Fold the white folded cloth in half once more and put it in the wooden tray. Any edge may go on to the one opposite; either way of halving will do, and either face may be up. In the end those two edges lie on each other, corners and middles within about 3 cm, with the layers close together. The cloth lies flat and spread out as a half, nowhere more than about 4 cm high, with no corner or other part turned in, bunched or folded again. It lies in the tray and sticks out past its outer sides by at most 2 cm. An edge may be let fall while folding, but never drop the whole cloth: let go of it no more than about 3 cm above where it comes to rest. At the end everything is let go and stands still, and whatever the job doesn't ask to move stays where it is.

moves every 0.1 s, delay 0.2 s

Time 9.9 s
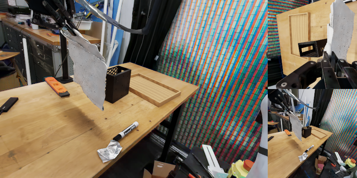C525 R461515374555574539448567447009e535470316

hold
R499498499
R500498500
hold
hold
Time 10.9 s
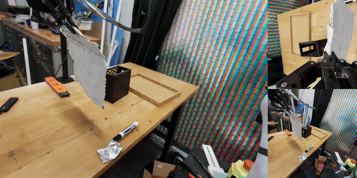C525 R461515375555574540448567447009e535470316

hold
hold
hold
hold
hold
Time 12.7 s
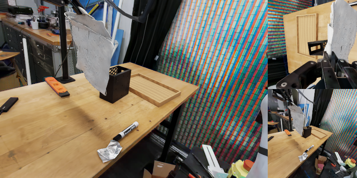C525 R466499380555574539449567446009e536470318

R522494527
R518499521
R517500521
R519501523
R522501527
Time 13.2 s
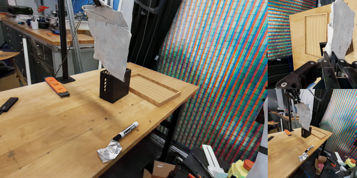C525 R476496392556574539449567446009e543466320

R523501527
R521500525
R521501524
R521500525
R521500526
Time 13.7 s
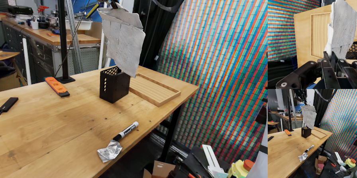C525 R488496406556574539449567446009e550462321

R519500524
R519501524
R520501524
R515500519
R515503519
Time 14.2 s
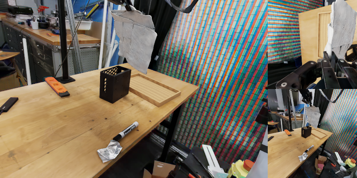C525 R498496418556574539449567446009e555460323

R516506521
R519517524
R517524522
R508519511
R506519509
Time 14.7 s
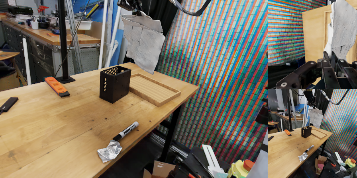C525 R509502430556574538449567446009e559459324

R507524509
R510534512
R506523509
R506519508
R507523508
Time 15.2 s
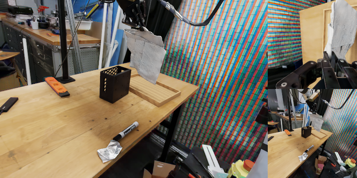C525 R513516435556574539449567446009e561458325

R511534513
R506521509
R506516509
R510519512
R510520513
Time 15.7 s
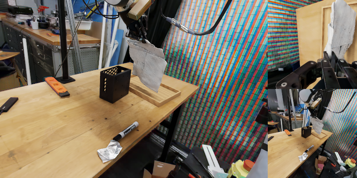C525 R517526439556574539449567446009e561459327

R510515514
R510509513
R516513518
R516515521
R515514520
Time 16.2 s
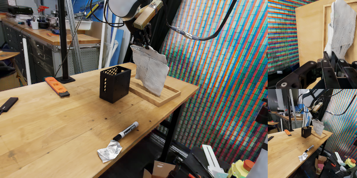C525 R525535446556574539449567446009e561459329

R515515519
R517519520
R516522520
R515524519500500501491
R514525518499500502491
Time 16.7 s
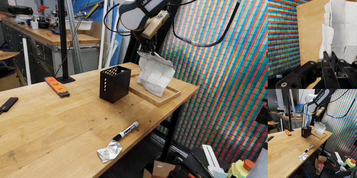C525 R534544456556574538449567446009e560461334

R512527516498500504491
R511527515497500505491
R505528509495501507491
R500528503494501509491
R488522492492501512491
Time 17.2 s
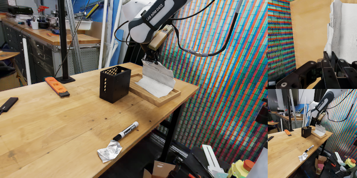C525 R541557463551578535444562444009e559464339

R481518483491501514491
R478516479490501515491
R480517480490500515491
R482521483490500515491
R483521484491501514491
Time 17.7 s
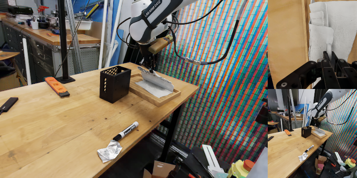C525 R533569455530594519431535437009e561464341

R489513491495500509491
R491513494495500507491
R491514494495500508491
R491516494495500508491
R494511497497500506491
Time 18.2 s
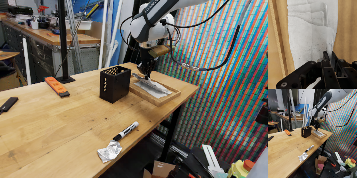C525 R528578449513599506426514435009e562465343

R495509497497500504491
R496508499498500503491
R496509500498500503491
R496508500498500503491
R497507500498500503491
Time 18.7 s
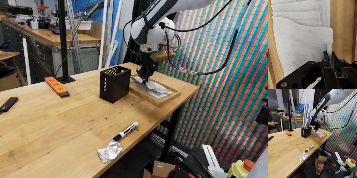C525 R526583447506600502425505434009e563466345

R497507500499500503491
R497506500
R497504500
R498501501
R498500501
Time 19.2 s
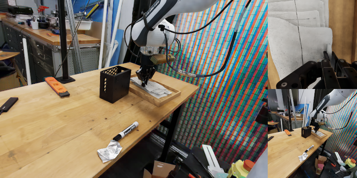C525 R525585446502600500425502434009e563467346

hold
hold
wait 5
R500500501499500501518
R500499501499500501518
R501497500499500500530
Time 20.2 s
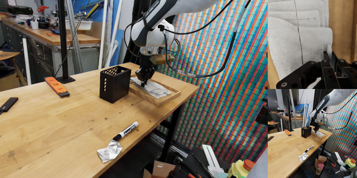C525 R525585447501600500425501434010e563467346

R500495499500500500520
R500488499500500500516
R502481499500500500507
R502467499500500499514
R502458500500500499508
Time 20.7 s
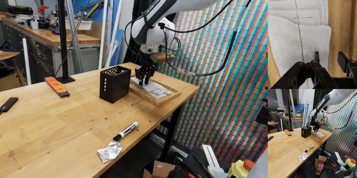C525 R524581447501600499425500434045e564466345

R502449499499500499528
R502448499499500500521
R502447500500500500531
R502448499500500499522
R502471499499500499513
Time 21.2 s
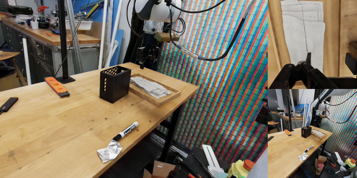C525 R525555447500600500425500434075e567462339

R501493499
R501507501
R500502501
R500497499
R501499499
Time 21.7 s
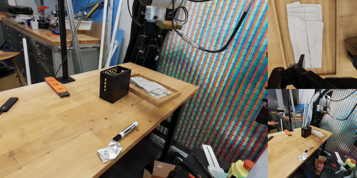C525 R525548447502600499425501434088e568461338

hold
hold
hold
hold
hold
